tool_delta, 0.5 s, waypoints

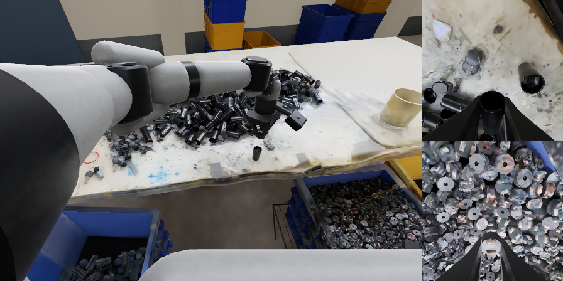R 489 611 133, -1 100 -1, -83 0 55, 18. L 153 434 466, 7 100 -1, -63 3 -78, 24. Base. Camera 972, 0 71 71, 100 0 0

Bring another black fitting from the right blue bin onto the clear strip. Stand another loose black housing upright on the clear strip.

R475595405497494470482 L486540483515550458476 B500500500
